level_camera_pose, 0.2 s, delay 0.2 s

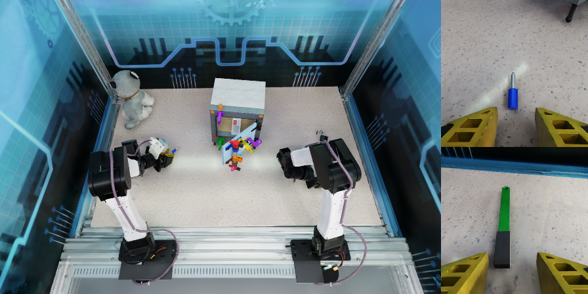R 416 968 436, 89 44 10, 12 -3 -99, 39. L -234 966 545, 64 48 60, 68 -1 -73, 31. Camera 984, -1 86 51, 100 1 0
R604742359589544510512497401039 L442741386564548560568499427031

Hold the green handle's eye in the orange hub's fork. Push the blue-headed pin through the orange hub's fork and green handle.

R606743361589543512513500401040 L443742389563547561570500428032
